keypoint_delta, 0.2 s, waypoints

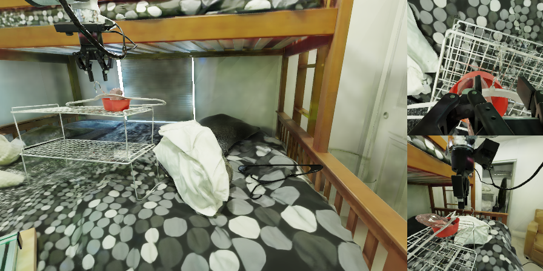R -391 21 791, 1 100 3, -100 2 -4, 48. Camera 502, 0 30 95, 100 1 0

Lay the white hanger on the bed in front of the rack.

R499536500497500505506501506
